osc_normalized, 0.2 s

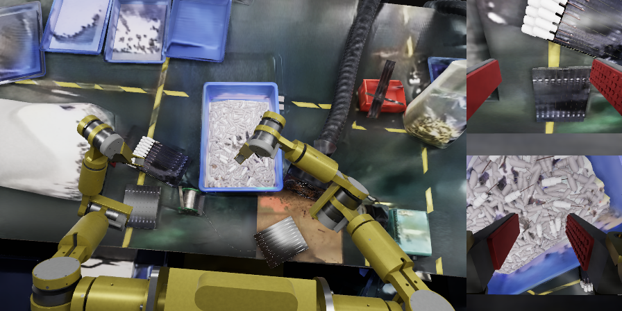R 488 1 152, 8 18 -98, -81 59 4, 49. L 413 421 131, 1 0 -100, -2 -100 0, 83. Camera 79 30 1268, 34 1 -94, 8 -100 2

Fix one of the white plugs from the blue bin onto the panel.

[-0.030, -0.019, 0.007, 0.016, 0.020, -0.479, 0.07, 0.000, 0.000, 0.000, 0.000, 0.000, 0.000, -1.00]
